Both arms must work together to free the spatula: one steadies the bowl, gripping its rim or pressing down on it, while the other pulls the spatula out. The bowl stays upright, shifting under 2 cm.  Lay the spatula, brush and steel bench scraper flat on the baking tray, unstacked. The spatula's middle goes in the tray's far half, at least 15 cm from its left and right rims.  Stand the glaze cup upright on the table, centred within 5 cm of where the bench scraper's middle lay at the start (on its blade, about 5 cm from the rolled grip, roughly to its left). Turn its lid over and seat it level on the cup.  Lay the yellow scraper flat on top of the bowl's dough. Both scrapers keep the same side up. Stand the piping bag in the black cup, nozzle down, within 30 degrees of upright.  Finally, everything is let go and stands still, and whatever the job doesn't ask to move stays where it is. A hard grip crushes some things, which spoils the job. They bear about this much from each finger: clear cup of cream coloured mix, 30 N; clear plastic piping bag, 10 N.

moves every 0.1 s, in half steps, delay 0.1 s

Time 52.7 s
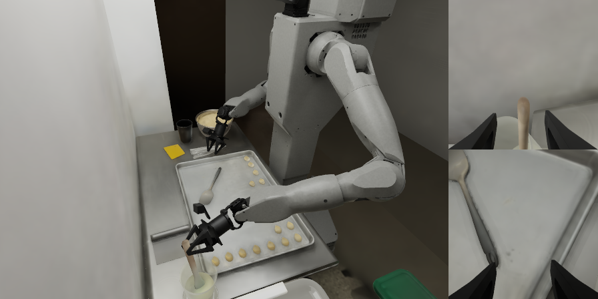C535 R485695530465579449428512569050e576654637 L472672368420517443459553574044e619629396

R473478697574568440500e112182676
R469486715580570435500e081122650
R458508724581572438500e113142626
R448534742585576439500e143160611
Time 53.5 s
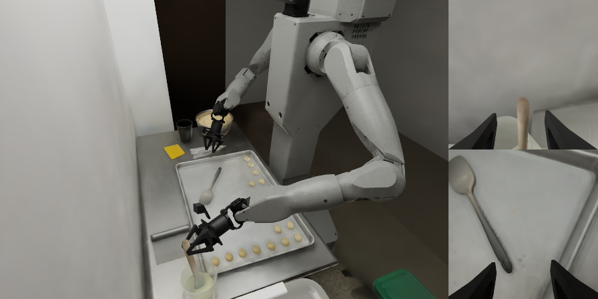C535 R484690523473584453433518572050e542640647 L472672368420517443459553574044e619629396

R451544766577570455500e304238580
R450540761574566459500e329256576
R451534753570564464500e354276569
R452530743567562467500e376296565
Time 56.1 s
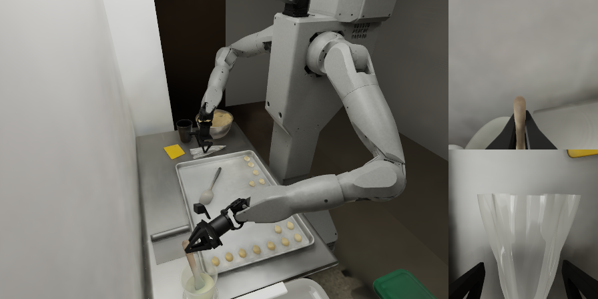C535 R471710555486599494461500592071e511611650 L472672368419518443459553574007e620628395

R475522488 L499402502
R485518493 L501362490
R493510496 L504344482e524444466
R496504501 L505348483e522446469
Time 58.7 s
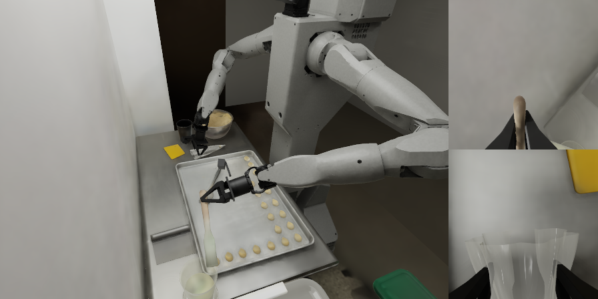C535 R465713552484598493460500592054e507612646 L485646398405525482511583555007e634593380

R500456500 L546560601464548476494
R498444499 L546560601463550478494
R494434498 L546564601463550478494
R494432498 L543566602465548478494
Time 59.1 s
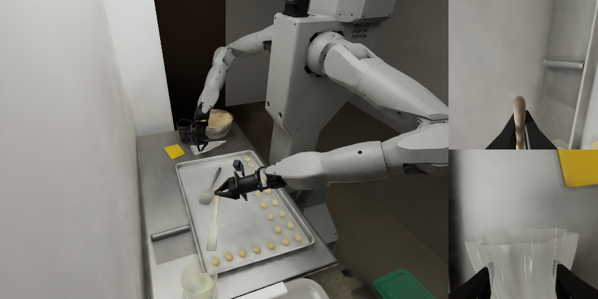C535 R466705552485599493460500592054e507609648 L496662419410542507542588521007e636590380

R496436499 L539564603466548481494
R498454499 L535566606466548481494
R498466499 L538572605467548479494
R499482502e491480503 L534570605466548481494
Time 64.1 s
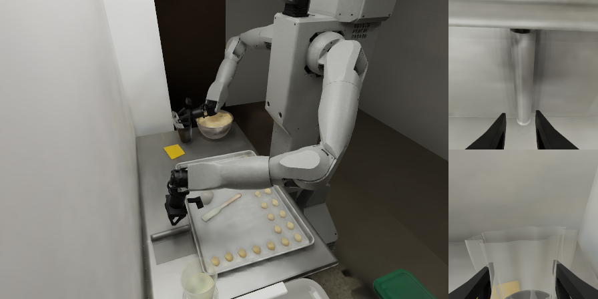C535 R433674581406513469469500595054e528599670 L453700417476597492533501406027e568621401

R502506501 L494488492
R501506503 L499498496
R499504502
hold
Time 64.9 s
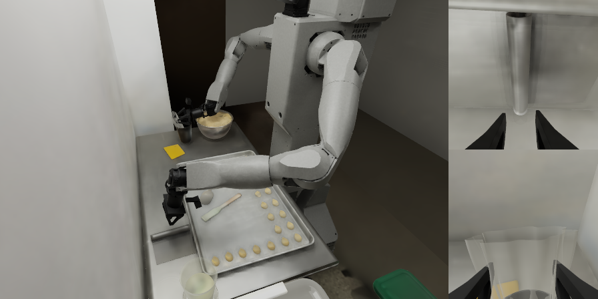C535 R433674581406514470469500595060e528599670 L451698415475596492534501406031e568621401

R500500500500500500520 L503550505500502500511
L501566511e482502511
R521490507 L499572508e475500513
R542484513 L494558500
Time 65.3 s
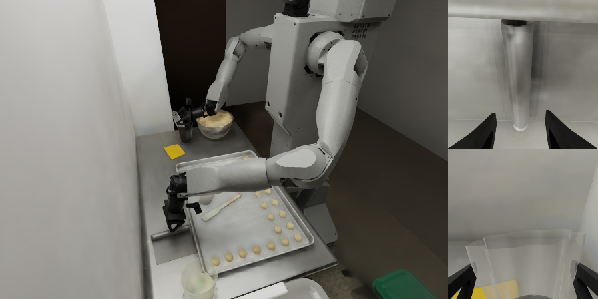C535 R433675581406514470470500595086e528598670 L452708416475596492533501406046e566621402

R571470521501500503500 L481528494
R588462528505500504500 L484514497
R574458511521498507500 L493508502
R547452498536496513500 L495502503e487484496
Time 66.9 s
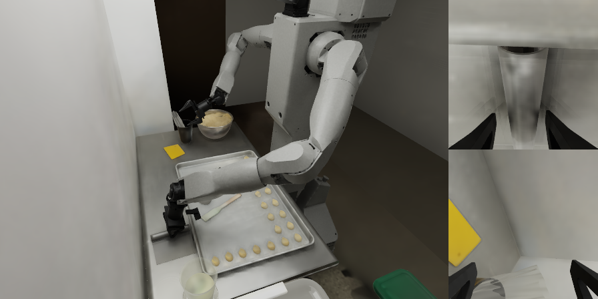C535 R445664564414541470454411509086e527596670 L450715416474596492533501406046e560618403

R419620451534494465500 Le489482494
R410604448527496467500 L496496499e487480496
R411588451521496473500 L494494498
R416582454516498478500e436546410 L496496499
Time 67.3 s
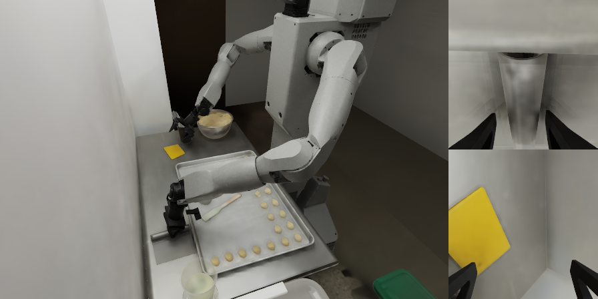C535 R429691557431570481432429485086e514608655 L449714416474596492533501406046e559616403

R445566468508498488500e466542437 L504506499
R486562479 L504506499
R509542492
R510522501
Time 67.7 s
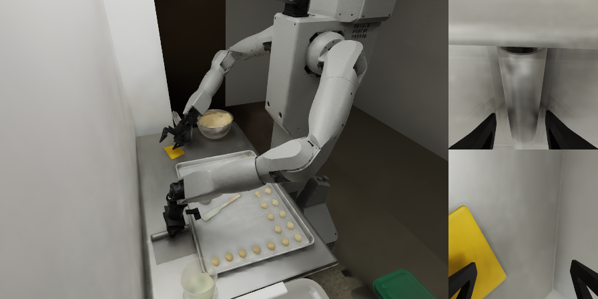C535 R421700551435574483429432482086e507614645 L450715416475596492532501405046e559616403

hold
R498498499
R497494497
R497494497
R496496499
R496496499
R496496499
hold
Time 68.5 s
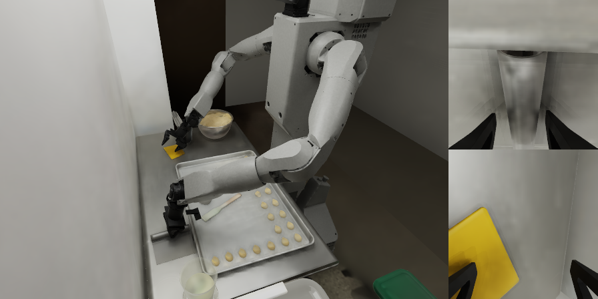C535 R423703552436575483428433481086e508615644 L450715416475596492533501405046e559616403

hold
hold
hold
R499512504500500500461 L500500500500500500460
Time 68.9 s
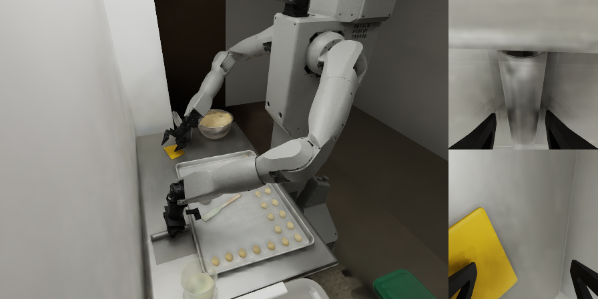C535 R423703552435574483428433481086e508615644 L450715416475596492533501405046e559616403

R496524505500500500461 L500500500500500500460
R496534507501500498475 L500500500500500500469
R503540503 L500500500500500500477
R508532494 L500500500500500500477
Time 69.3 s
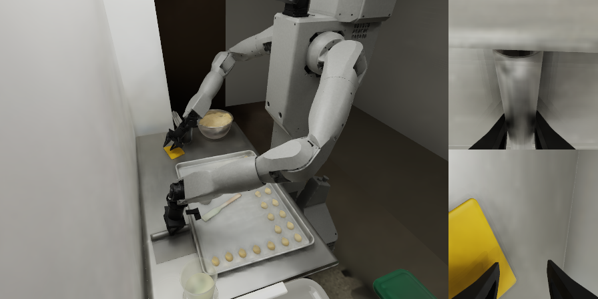C535 R420706554435574483429433481045e508616644 L450715416475596492533501405024e559616403

R510524495 L499500502500500500477
R508520496 L494494498
R506520500 L489488496500502500490
R506516500 L479480493500506500490e481482500
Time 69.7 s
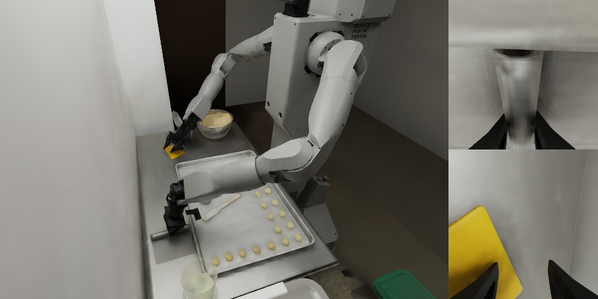C535 R420709553435574483429433481045e508618642 L450715416475596492533501406024e559616403

R507510498 L471474491498506499490e476478503
R507508498 L473444493
R504506499 L481422500
R504506499 L489426503
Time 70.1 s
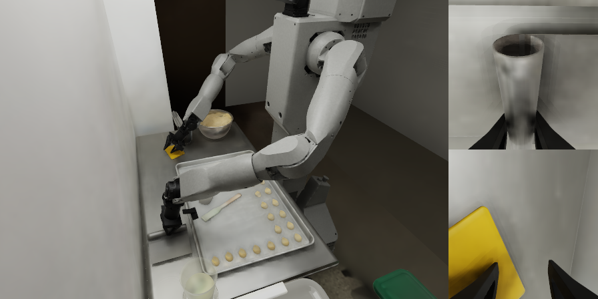C535 R420710553435574483428433481045e508618642 L447710415476597492530500405024e557612402

R506506500 L494440492
R505504497 L499468491
R504504499 L500488494
L498496499
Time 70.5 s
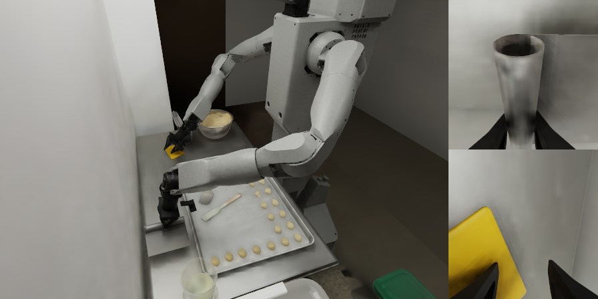C535 R420710553435574483428433481045e508618642 L446701414475597492531500405024e558609399

L497496501
hold
L497496501
L497496501
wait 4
R500502500 L521500507500498500490
R500504500 L544500514500494500490
R500504500 L588504528502488501490
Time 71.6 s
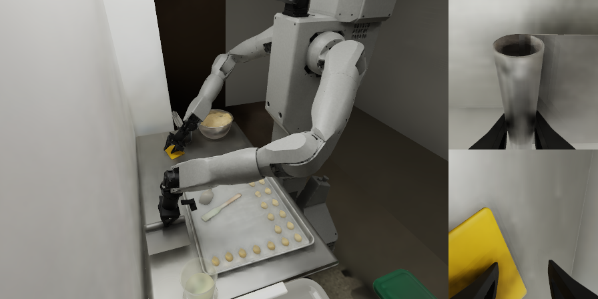C535 R421710553435574483428433481045e508618642 L447699416475596492531500405024e560608397

L623512522501482498490
L651522527501478496490
L657520529501478496490
L655516535501480496490
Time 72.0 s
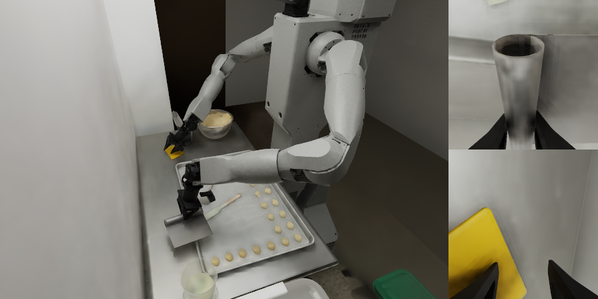C535 R420710553435574483429433481045e508618642 L472699423475596488545500411024e577608389

L648512537501480498490
L620524526501484498490
L596536522501488496490
L559560506499492497490e531528508
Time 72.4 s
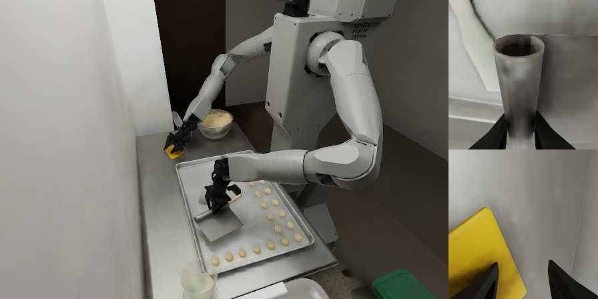C535 R420710553435574483429433481045e508618642 L493701430477596487554501416024e590608385

L532576504e515540518
L517568507
L515552505
L510526501
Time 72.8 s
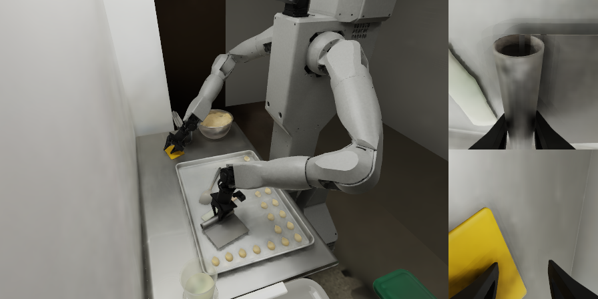C535 R420710553435574483429433481045e508618642 L498712430477596486556501417024e593612387

L503510499
L499502496
L501502496
L503502497
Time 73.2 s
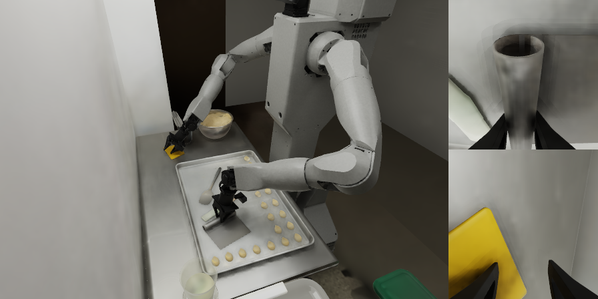C535 R420710553435574483429433481045e508618642 L499714431478597486556501417024e593613387

L503504497
L503504497
L503504499
hold
R500502500 L502500501501498498521
R502506501 L502500501501498498521
R502504501 L504478501500500500518
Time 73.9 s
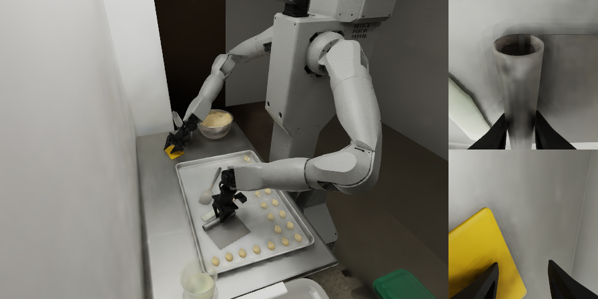C535 R420710553435574483429432481045e508618642 L499714431478596486556501417033e593613387

R502504501 L507456504
R502504501 L509430492503492499500
R502504501 L502412473504484501500
R504504501 L497418430508466502500
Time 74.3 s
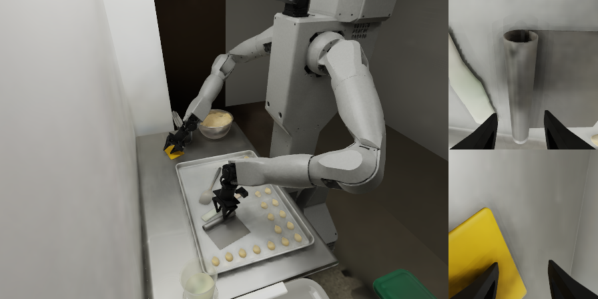C535 R420710553434573483429432481045e508619642 L500703430479597486560502420043e596609385

R504504501 L499434397510452501500
R504504501 L501442366511442499500
R504504501 L501442358511438497500
R502504501 L498440356513436500500e538468487
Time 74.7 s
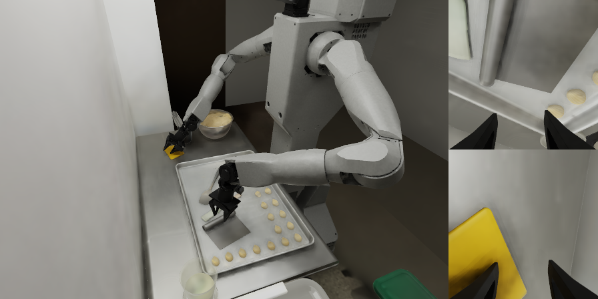C535 R420710553434573483429432481045e508619641 L499691413483598488582508444043e602601381

R502504501 L494438360513436500500e533474489
R502504501 L501446364515436500500
R504504501 L514458370516436497500
R504504501 L507452372513440498500
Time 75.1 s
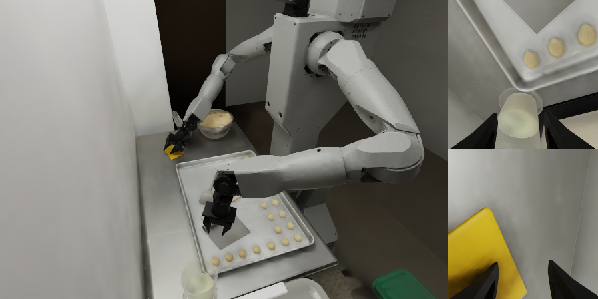C535 R420710553434573483429432481045e508619641 L497678385486599491598513487043e607595378

R504504501 L496444375513442500500
R504504501 L492460401510454501500
R504504501 L494478427508466501500
R504504501 L496514465506482500500
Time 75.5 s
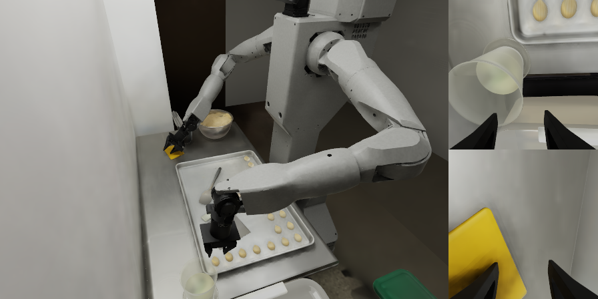C535 R420710553434573483429432481045e508619641 L497669362488599494596513525043e608592377

R504504501 L492538491504494499500
R504502501 L495534509
R504504501 L500520513
R504504501 L502506507e501512504
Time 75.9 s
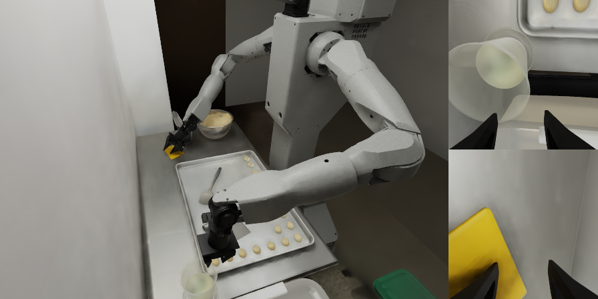C535 R420710553434573483429432481045e508619641 L496673359489599495594512531043e606594378

R504504501 Le503510503
R503504503 L506508502
R504504501 L508512507
R504504501
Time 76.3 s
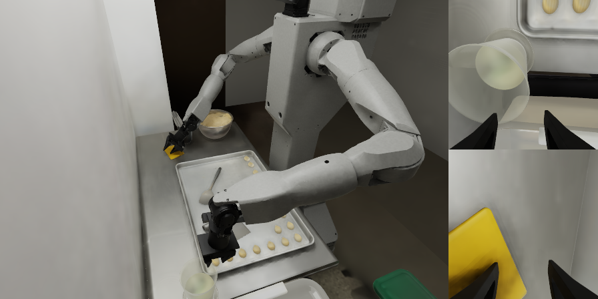C535 R420710553434573483429432481045e508619641 L496673358489599496594512531043e606595378

R504504501 L496496499
R504504501 L496496499
R504504501 L499502502
R504504501
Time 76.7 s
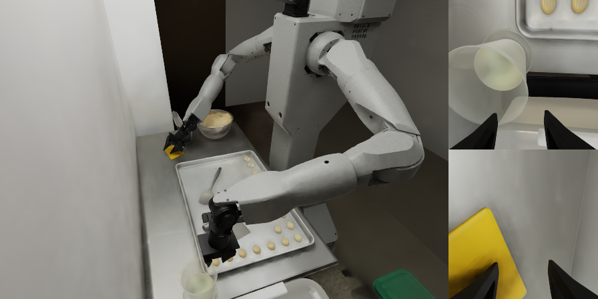C535 R420710553434573483429432481045e508619641 L496673359489599496595512530043e606595378

R504504501
R504504501
R504504501
R504504501
R504504501
R516504488 L500512500500500500487
R531504474 L498522499500498500487
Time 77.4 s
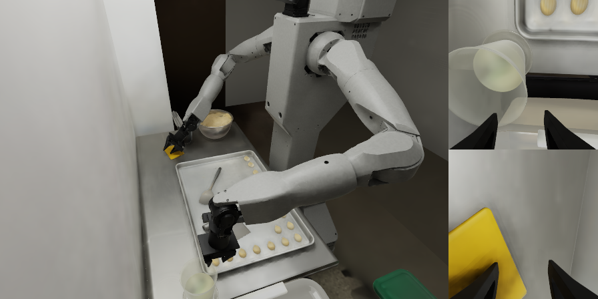C535 R420710553434573483429432481045e508619641 L496673359489599496595512530040e606596378

R552504462 L497546501500500500493
R568506457499496496500 L496562501
R576506466499494496500 L497570501
R576506478499496496500 L499568504
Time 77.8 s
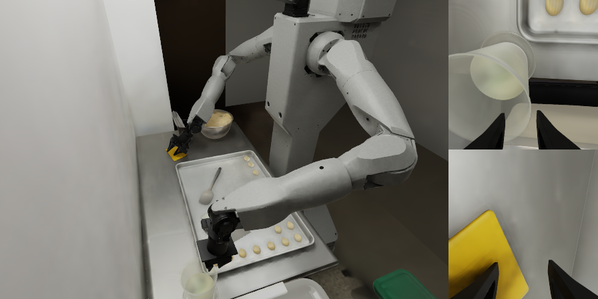C535 R429710547434573483430432481045e510621641 L495683359489599496594512531029e603599380

R577506495 L497550501
R578506504501498496500 L496536499
R577506516 L496520499
R574504519501498496500e535502534 L499508497
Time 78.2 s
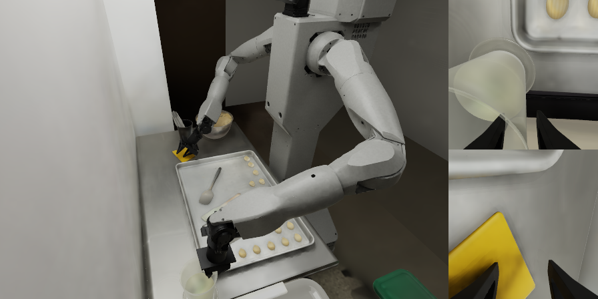C535 R442710544435573481429432480045e513621644 L494691359489599497595512531029e601603381

R573504521e537500535
R572504525
R572504523501498496500 L503500497
R570502523
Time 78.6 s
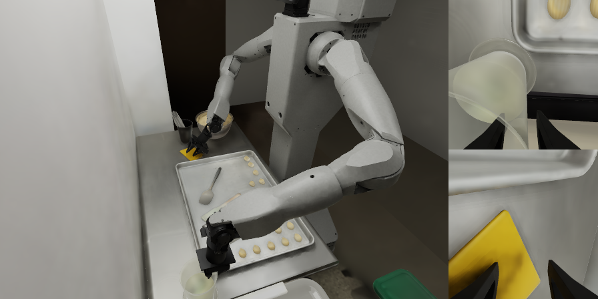C535 R455710547436574480429433479045e519621650 L493691359489599497594512531029e601603382

R569502526
R571504527
R572502525501498498500
R572502525
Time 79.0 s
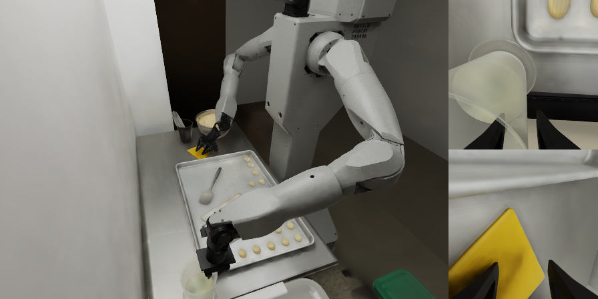C535 R469710551436574478429433478045e525620656 L494691359489599496595512530029e601603382

R571502527e539496529
R569502526e540498527
R572504525503500497500
R572502523
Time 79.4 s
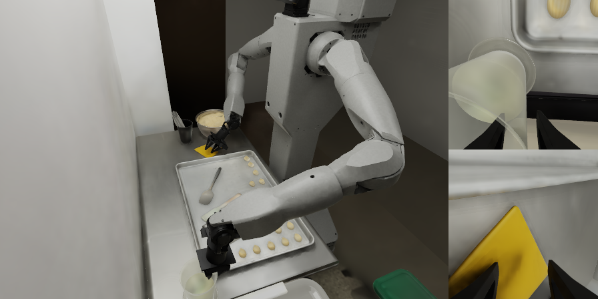C535 R481710554436574478430433478045e531620660 L494691359489599496595512530029e601603382

R562502522
R557502520
R533502515
R514502509
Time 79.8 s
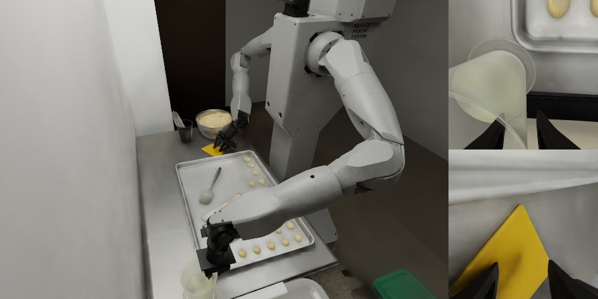C535 R492710557437574478429433477045e535619663 L494691359489599496595512530029e601603382

R502502507
R502502507
R500500506
R500502506e493494502
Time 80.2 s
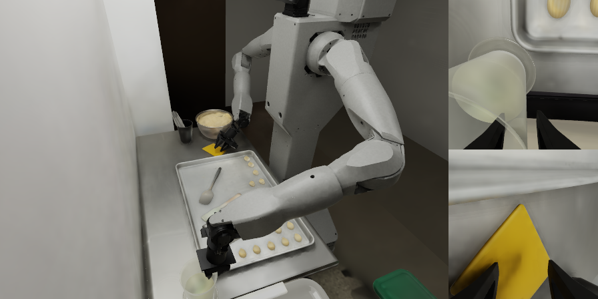C535 R493711557437575478429433477045e537619664 L494691359489599496595512530029e601603382

R501502504e492494499
hold
hold
hold
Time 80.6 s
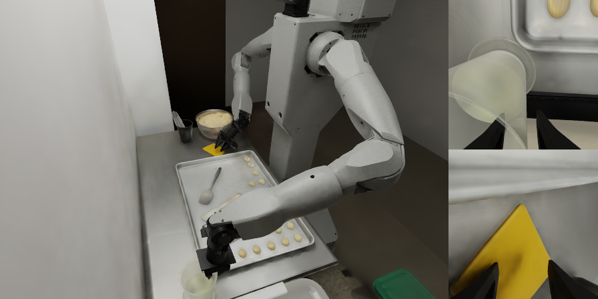C535 R493711558438575478428434477045e537619664 L494691359489599496595512530029e601603382

hold
Re494494500
Re492494499
Re490494499
